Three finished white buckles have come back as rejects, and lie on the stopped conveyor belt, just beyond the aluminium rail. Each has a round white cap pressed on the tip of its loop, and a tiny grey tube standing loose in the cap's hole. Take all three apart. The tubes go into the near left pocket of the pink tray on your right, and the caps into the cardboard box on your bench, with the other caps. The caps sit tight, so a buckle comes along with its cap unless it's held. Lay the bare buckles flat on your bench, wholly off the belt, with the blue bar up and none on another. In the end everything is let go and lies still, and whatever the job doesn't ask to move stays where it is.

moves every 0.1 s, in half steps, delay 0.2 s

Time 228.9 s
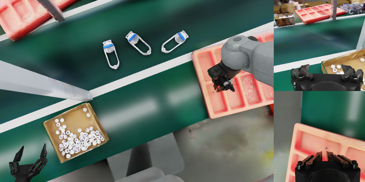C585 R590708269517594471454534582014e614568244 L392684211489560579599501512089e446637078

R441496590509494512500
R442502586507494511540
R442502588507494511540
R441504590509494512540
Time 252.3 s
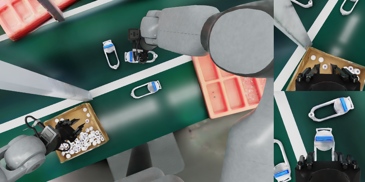C585 R500706308483599499492499600055e546555269 L437695232522594527578499437029e374557179

R509498438500438500490 Le512484513
R507498437501436498490 Le512486513
R510498436501438498490e502488494
R507496437501436498490e508492496
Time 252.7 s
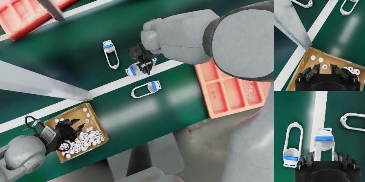C585 R501706295484598491448499585055e546552267 L437695232522594527578499438029e375556180

R500496434499438502490
R499496436499438502490
R503496436500436500490
R505498438501436498490e505496498
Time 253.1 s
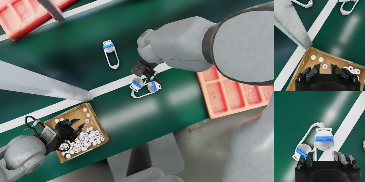C585 R502706282490599486415499553055e545550266 L436695232522594527578499438029e376555181

R503498436500436500490e514502503
R496498433499438504490
R500498432498438499490
R502496435500436500490e499502502
